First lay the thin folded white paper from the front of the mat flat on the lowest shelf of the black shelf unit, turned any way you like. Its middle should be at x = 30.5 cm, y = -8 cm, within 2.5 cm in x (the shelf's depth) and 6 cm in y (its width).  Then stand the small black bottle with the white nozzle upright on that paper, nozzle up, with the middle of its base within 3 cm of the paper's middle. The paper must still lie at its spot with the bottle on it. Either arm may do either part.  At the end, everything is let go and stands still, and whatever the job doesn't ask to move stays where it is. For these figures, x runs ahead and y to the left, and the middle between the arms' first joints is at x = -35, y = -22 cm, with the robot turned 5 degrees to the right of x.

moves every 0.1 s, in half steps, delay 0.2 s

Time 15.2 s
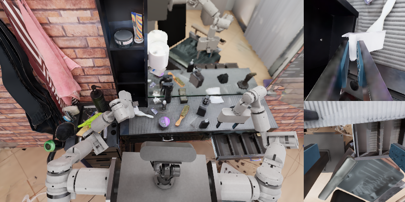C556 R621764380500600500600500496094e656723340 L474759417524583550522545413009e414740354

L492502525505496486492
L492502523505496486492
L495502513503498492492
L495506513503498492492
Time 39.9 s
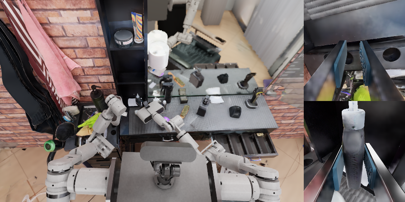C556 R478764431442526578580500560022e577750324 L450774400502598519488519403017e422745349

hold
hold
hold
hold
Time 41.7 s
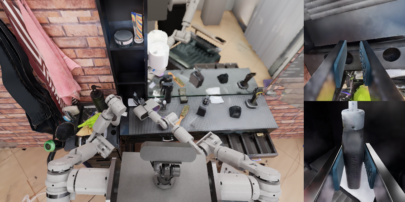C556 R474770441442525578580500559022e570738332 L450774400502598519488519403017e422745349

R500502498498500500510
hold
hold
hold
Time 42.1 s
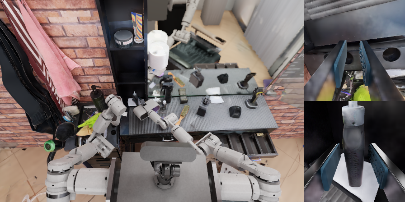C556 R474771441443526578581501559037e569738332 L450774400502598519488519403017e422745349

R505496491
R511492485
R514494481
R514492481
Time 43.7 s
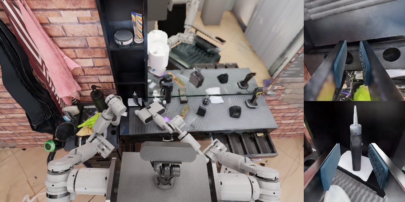C556 R481761429443526578581501559037e581751325 L450774400502598519488519403017e422745349

hold
hold
hold
hold
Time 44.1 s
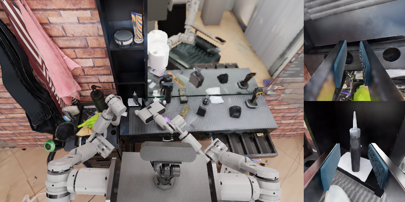C556 R482759428443525578581501559037e583751325 L450774400502598519488519403017e422745349

hold
hold
hold
hold
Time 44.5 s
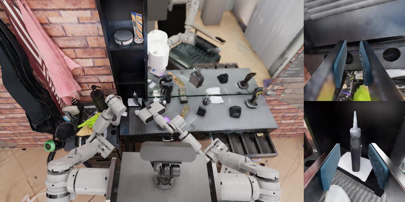C556 R482760428443525578581501559037e583751325 L450774400502598519488519403017e422745349

hold
hold
hold
hold
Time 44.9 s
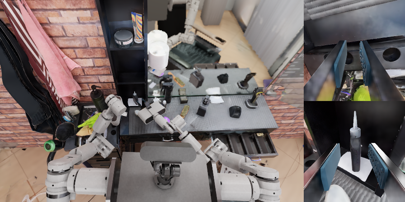C556 R482760428443525578581501559037e583751325 L450774400502598519488519403017e422745349

hold
hold
hold
hold
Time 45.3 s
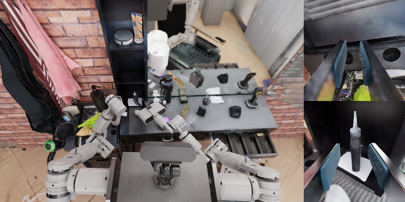C556 R482760428443525578581501559037e583751325 L450774400502598519488519403017e422745349

done
